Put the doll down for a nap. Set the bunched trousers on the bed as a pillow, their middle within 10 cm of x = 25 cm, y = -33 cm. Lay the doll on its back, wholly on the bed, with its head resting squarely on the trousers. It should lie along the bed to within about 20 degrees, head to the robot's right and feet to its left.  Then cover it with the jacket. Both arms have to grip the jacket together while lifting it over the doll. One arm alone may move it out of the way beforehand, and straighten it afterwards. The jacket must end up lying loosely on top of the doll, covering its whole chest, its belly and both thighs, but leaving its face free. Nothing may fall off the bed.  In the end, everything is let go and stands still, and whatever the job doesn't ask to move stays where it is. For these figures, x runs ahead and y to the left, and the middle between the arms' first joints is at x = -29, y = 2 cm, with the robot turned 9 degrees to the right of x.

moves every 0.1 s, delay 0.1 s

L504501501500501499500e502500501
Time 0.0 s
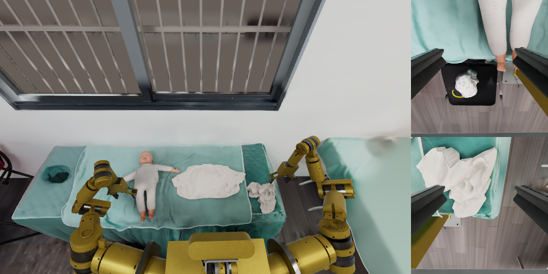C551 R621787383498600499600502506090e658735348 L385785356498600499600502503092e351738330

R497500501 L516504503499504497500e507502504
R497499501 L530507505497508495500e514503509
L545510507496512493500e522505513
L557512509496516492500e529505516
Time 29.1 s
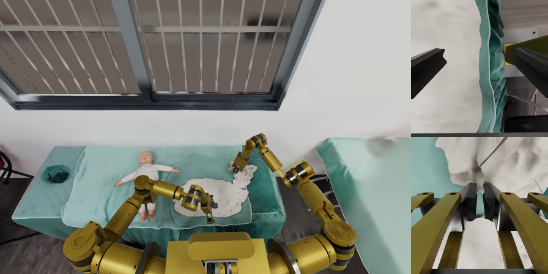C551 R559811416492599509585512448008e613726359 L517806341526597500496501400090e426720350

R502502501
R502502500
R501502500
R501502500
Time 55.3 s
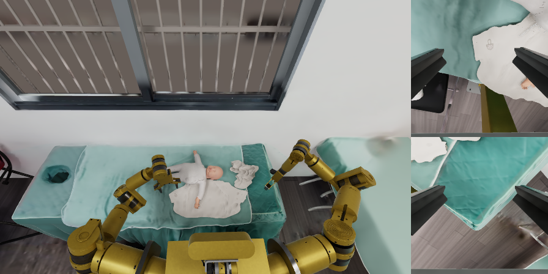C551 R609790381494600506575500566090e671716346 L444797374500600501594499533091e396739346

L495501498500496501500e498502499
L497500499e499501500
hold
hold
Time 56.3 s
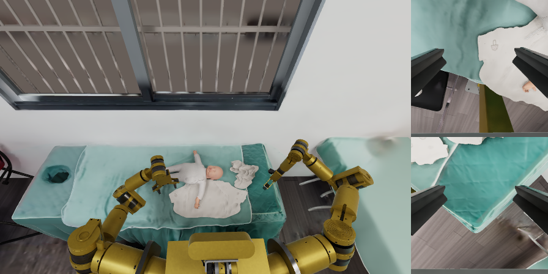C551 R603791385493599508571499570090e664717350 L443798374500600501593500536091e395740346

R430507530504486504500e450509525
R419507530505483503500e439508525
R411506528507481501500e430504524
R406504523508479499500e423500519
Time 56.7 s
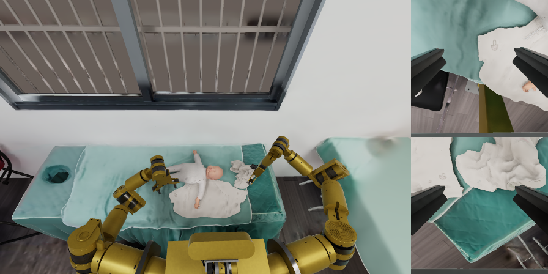C551 R572795398488598513553495584090e642720358 L443798374500600501593500536091e395740346

R406502518509477497500e419495513
R407499512510477496500e419492506
R413496506511478494500e423489499
R421494501512478493500e429486493
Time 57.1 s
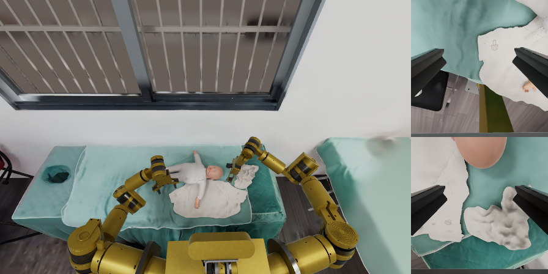C551 R536795404488596524523479595090e612717360 L443798374500600501593500536091e395740346

R431491498511480494500e439486489
R445490497510484494500e450488487
R459492496508488495500e462490488
R475495496504492497500e478493492
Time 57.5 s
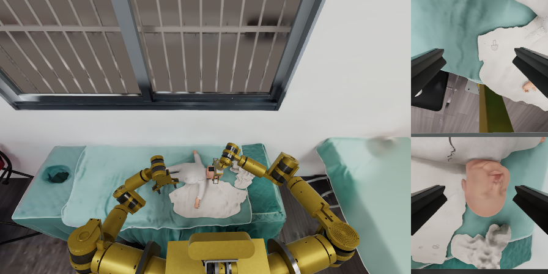C551 R513792404489593535497464593090e591713356 L443798374500600501593500536091e395740346

R490497498501497499500e491497497
R498499499
hold
hold
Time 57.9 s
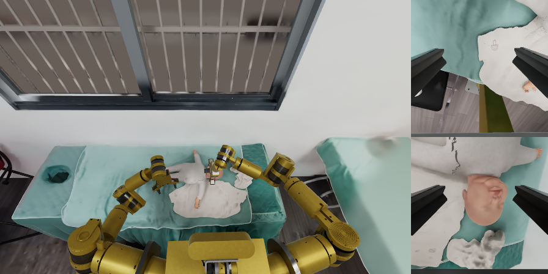C551 R511792403489593536494463593090e587712355 L443798374500600501593500536091e395740346

hold
R498505503 L501506500500500500484
R497511505 L500511500500500500484
R497513505 L500514499499500500488
R497513505 L499514498
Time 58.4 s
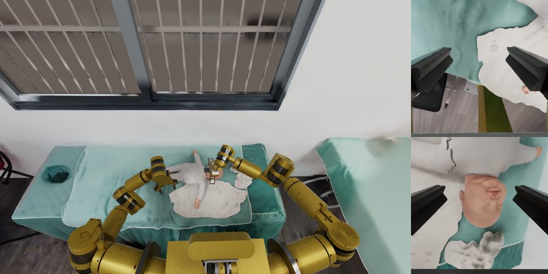C551 R511795406489592537494463593090e586713354 L443801374500600501593499537074e395741345

R498512505 L499512498
R498512504 L500513499500500500475
R498513504 L500514499500499500475
R498514504 L499514498500499500482
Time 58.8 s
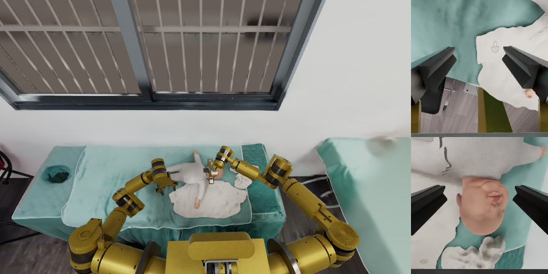C551 R509800408489592537494463593090e584714353 L444806374501600501593499538050e394744343

R499514504 L500514499
R499514504 L500514499
R499513504 L499513498
R498512503 L499512498
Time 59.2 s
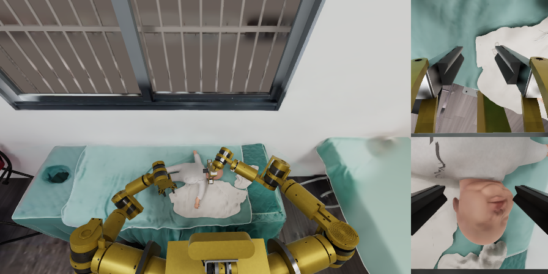C551 R509805410489592537494463593090e583716352 L444811373501600501592499538047e393746341

R498511503 L499511499
R499506501 L500506499
R500506501 L500506499500500500490
R499507502 L500507500500500500490
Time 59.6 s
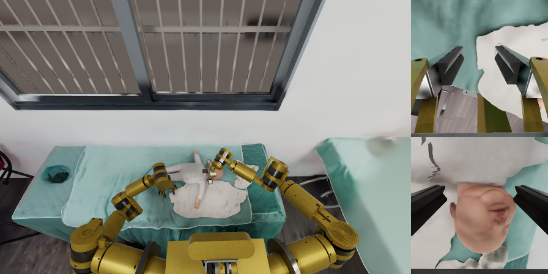C551 R508808412489592537494463593090e581717350 L444814373501600501592499538046e392748340

R500508502 L499507499500500500492
R499508502 L500506499
R499507501 L500506499
R500506501 L500505500
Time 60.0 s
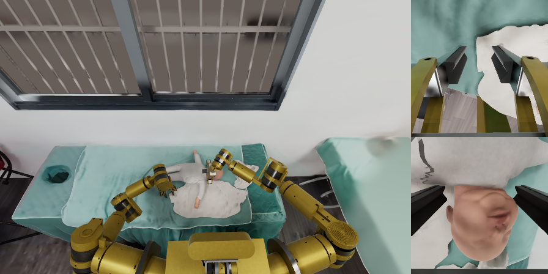C551 R508811413489592537494462592090e580717350 L444817373501600501592499538037e392749339

R500506501 L500505500
R500505501 L499504500
R499504500 L499504499
R500504500 L500503499
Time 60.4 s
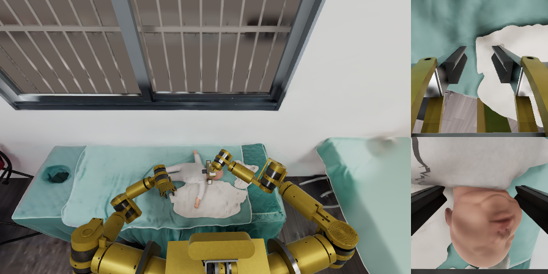C551 R507813413489592537494462592091e579717349 L443819373501600501592499538037e391750338

R500504501 L500503500
R500504501 L500502500
R500503500 L500502500
R500503501
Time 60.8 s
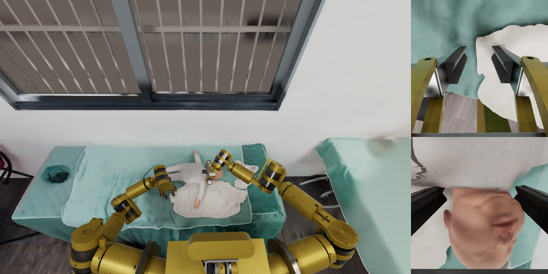C551 R507814414489592537494463592091e578718348 L444820373501600501592499538037e391750338

R500503500 L500502499
R500502500
R500502500
R500502500e499505498 L500501500
